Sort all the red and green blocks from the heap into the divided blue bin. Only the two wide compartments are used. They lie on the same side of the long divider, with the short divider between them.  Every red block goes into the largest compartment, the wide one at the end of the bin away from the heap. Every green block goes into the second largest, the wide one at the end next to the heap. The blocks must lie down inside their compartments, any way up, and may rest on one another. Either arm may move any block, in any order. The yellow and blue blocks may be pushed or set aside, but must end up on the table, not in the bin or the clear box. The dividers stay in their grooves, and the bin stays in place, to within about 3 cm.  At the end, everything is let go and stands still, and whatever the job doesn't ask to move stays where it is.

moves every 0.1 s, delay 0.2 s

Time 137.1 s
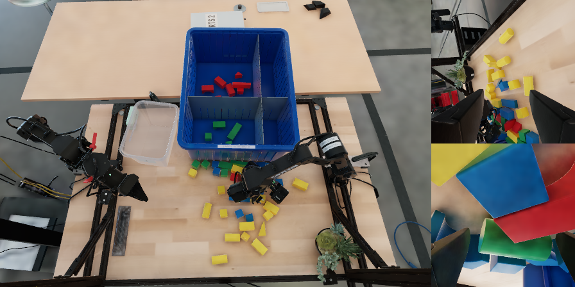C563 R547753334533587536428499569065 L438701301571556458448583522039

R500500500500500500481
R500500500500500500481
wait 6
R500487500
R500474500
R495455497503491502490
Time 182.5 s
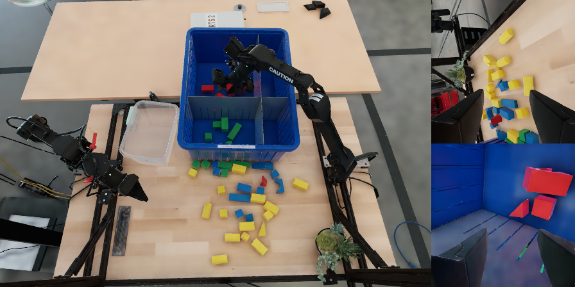C563 R501714418448586503585550517039 L438701301571556458448583522039

R524461455503501501500
R528474445496503500500
R531487437494502498500
R532495435495500495500
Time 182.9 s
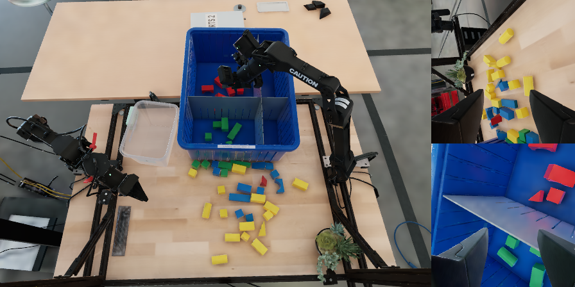C563 R507694404444582512581551528039 L438701301571556458448583522039

R533499433499496495500 L507508508508497504509
R533502433502494496500 L515515515515493508509
R533503433506489498500 L525526527525489515506
R532504433508486499500 L532532534532488520500
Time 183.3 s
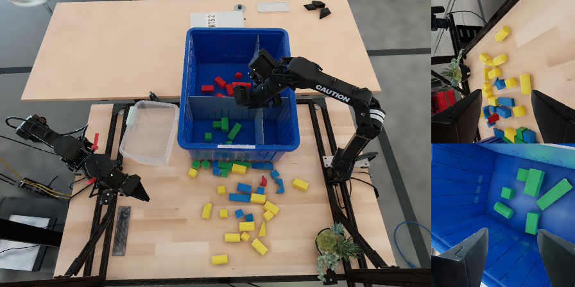C563 R520691378448585507583548528039 L440703303570561463444579525044

R533504433509483502500 L536537541537489524500
R533505433508481505500 L538539543539491526500
R534508434506477509500 L540539544537494527500
R534511434505475511500 L540540544535496527500
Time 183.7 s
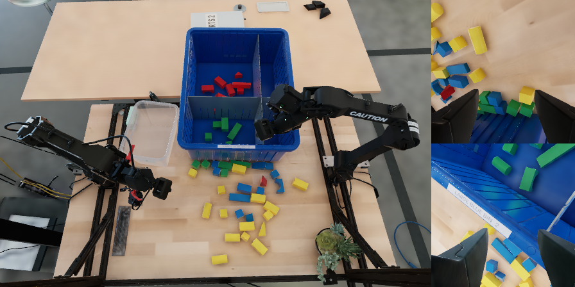C563 R534692351446584505575544550039 L452717317547588506419541543048

R534512435501474515500 L535537541528497523500
R534513435498472516500 L531533536521497518500
R531512443496473516500 L523525526512497512500
R528511449494475514500 L516518520507497507500
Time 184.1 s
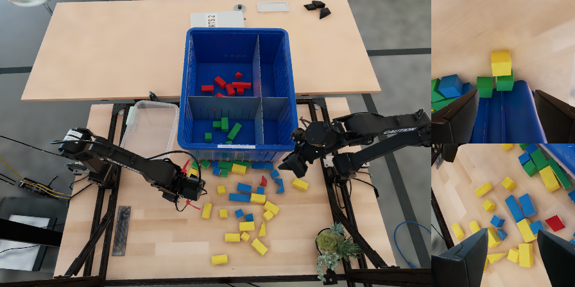C563 R549696325433573487544552573039 L466733334513588546411490545048

R521508463494481510500 L508509510503499503500
R516505472495486508500 L503503503
R508502487498493504500
R503501496
